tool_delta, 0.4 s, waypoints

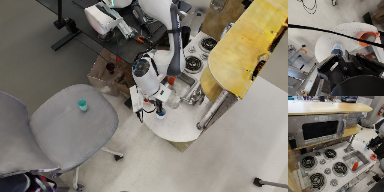R 83 870 376, 26 96 -5, -19 10 98, 25. Camera 934, 0 89 45, 100 0 0

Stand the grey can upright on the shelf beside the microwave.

R508488422472490473501
